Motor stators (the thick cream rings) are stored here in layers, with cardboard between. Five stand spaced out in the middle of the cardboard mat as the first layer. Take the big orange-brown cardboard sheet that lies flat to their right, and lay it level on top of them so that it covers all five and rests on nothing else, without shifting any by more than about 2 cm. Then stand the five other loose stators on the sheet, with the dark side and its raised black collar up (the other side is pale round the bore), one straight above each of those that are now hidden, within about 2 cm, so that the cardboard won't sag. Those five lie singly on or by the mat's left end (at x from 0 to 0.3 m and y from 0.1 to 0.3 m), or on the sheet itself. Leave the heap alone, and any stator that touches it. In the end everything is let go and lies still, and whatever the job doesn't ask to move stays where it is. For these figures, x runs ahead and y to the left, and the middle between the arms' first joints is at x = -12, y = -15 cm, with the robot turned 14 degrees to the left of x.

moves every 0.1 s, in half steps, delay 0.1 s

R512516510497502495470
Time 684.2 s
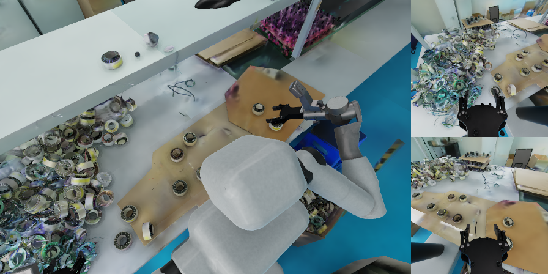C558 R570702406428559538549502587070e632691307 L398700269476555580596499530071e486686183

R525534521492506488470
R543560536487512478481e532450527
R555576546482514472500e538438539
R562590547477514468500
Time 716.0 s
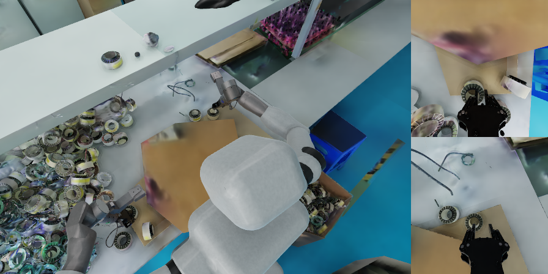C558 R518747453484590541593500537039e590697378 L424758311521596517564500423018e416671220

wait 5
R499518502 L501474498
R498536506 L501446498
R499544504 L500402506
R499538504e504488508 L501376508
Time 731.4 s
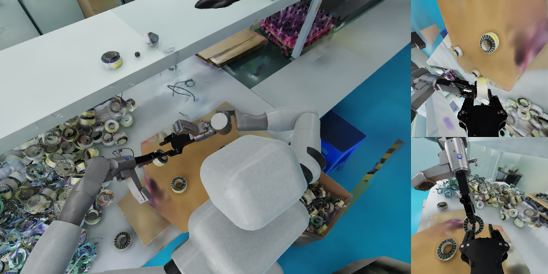C558 R455713368411539478470484594039e595682385 L453714361546570554423562486038e408659246

R484510497500498500461
R494504498500498500461
R499498502500500500475
R500498503500502500483
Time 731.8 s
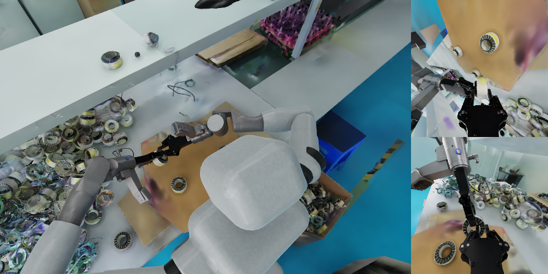C558 R453714367411539477469485594018e593683385 L453714361546570554423562486038e408659246

R500498503500502500483
R499498502500500500483
hold
L500500500499500502525
L500500500499500502525
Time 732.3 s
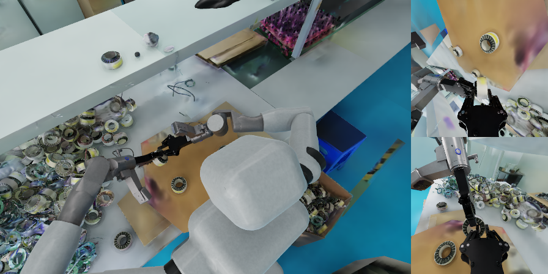C558 R453715367411540478470485594018e593683385 L453714361546571554423562485040e408659245

L487480484502500501522
L474460468500500500505
L454460446491486498479
L441472427483474496478
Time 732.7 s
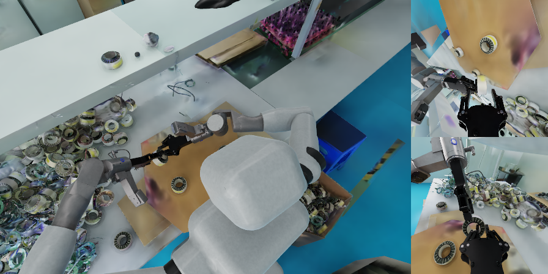C558 R453715367411540478470485594017e593683385 L449708354545572553424562481054e409657239

R520508498506494490490 L442506417472460492486
R541518498511490478490 L446532418466450490500
R564526499517484464490 L453544419463448488500
R578532497520478454490 L455542420463448488500
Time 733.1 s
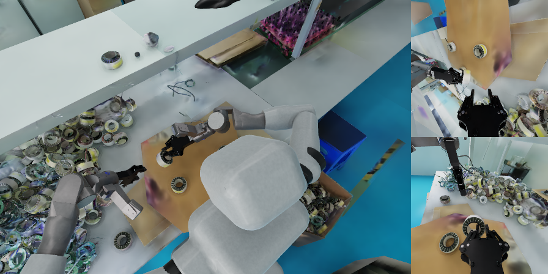C558 R461719366421555474460485590017e594679386 L437713337534580549442559444041e412655225

R582528501523478451490 L456542422463448488500e521512450
R582528501523478451490 L456540422463448488500e520512457
R582530498523476451490e474472515 L459542421462448486500
R582532498523476451490e466472516 L459542421462448486500
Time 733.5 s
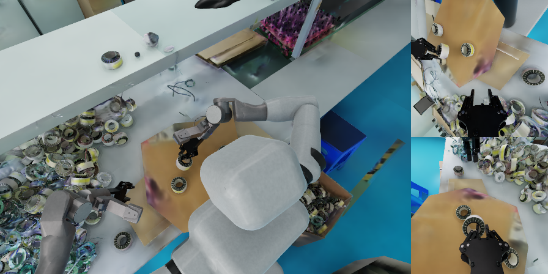C558 R480727366452584475440490580017e591671389 L428721321525589537475543413041e416656215

R574546496519478456490 L459542421462448486500
R568564497518480460490 L457544420462446486500
R545572499512488473490 L457548417462446486500
R523570498506494487490 L457554414463446485500
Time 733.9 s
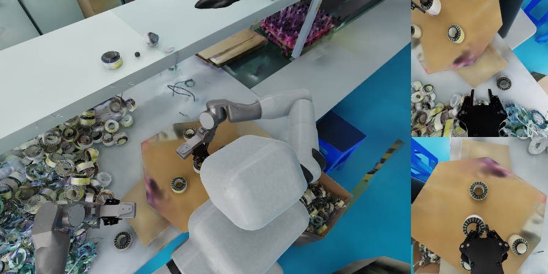C558 R493738366480596481429499570017e586668392 L419729305522595521515518403041e419657211

R508554499 L468572432471458488500
R505540497 L483588449476470491500
R503520500 L499574470487486494500
R504508498 L503552487494496498500
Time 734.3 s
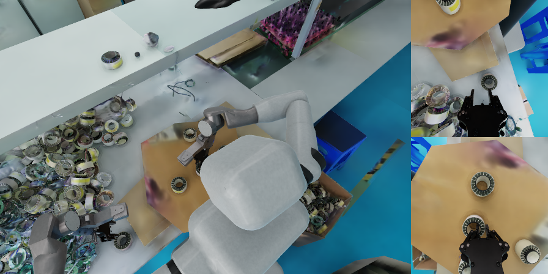C558 R493746366482597482428500570017e584669392 L414744295525596512538502407041e419657210

L504526495
L504510495
L501502498
hold
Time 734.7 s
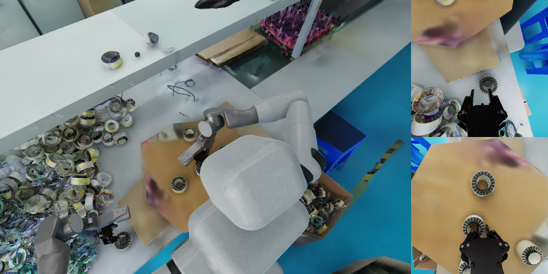C558 R494747366482597482428500570017e584669392 L415747294525596511538501407041e418658212

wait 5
R500502500500500500523 L504520498
R500500500500500500523 L508540499
R503470503500500500519 L510542498
R506440505 L507536498
R522422536500514506500 L504532501
